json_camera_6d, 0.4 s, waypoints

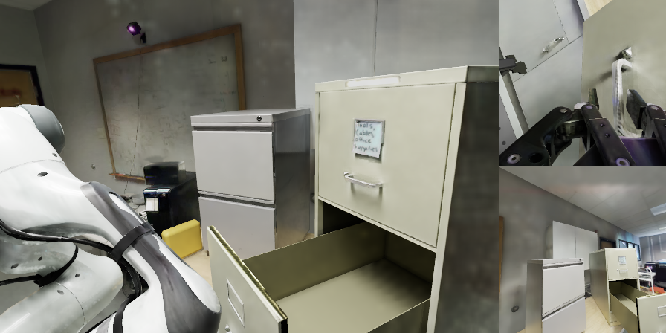R -58 392 560, 18 35 92, 64 -75 16, 31. Camera 738, -5 -97 -24
{"arm": {"position": [-0.058, 0.392, 0.560], "rotation": [-0.747, -0.559, 0.360, 0.640, -0.751, 0.162], "gripper": 0.031}}

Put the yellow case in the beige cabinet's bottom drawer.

{"arm": {"position": [-0.122, 0.229, 0.561], "rotation": [-0.830, -0.316, 0.460, 0.524, -0.725, 0.447], "gripper": 0.083}}
